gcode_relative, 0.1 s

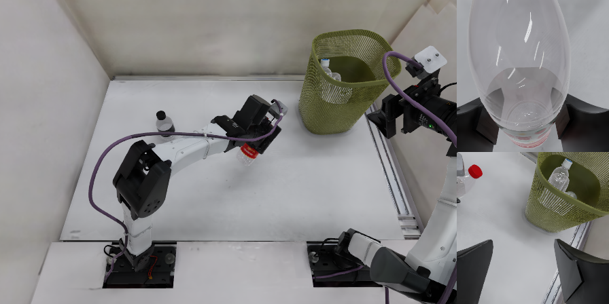R 269 -317 394, 83 36 -42, 49 -84 24, 72. L 358 -68 125, 50 -51 -70, -73 -68 -3, 53. Camera -110 41 852, 50 0 -87, -1 -100 0

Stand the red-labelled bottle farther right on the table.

T1 G91 G1 X0.0 Y0.0 Z0.0 A0.0 B0.0 C0.0 S72.7
T2 G91 G1 X8.5 Y-8.1 Z2.9 A-3.2 B-2.7 C-0.1 S11.8
